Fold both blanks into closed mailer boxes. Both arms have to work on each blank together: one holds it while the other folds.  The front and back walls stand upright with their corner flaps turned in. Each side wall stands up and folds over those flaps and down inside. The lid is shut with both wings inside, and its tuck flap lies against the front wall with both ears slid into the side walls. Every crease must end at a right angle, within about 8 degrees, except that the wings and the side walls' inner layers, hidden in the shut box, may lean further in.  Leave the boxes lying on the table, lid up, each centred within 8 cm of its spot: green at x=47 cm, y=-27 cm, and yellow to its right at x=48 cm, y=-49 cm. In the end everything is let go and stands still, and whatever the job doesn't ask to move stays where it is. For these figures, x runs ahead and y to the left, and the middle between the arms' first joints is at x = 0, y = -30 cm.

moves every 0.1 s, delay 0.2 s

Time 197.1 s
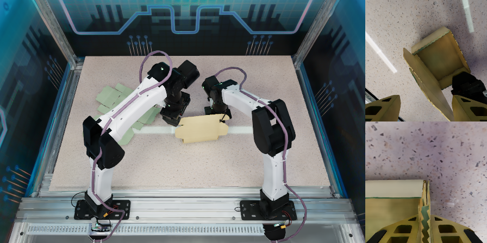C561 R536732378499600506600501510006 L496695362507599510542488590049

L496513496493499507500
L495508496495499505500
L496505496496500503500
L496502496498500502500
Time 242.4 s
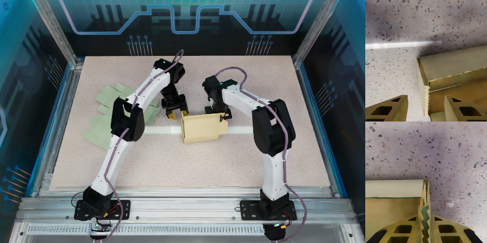C561 R536732378499600506600501510006 L498726381530591470595473513034

L502497502
L502497502
L502497502
L502497502
L501497503
L501497503
L501498503
hold
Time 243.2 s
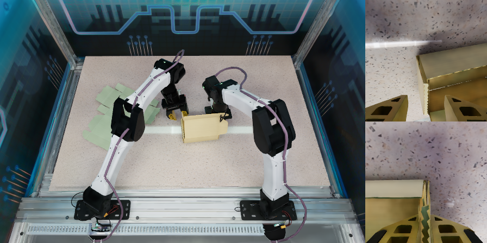C561 R536732378499600506600501510006 L498725381530591471595472513034

hold
hold
hold
hold
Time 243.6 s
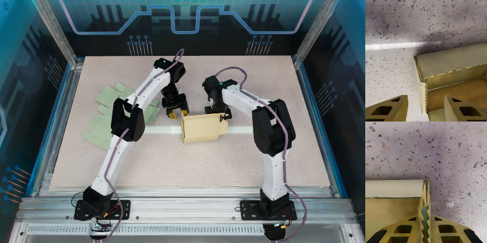C561 R536732378499600506600501510006 L499725381531591472595472512034

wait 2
L499502500
L499502499
L499502500
L501507495501499504500
L503512490503498507500
L504517490503499508500
L505514497506500507500
R500500501500500500517 L504510506508500505500
R500500500500500500517 L500513507507499505500
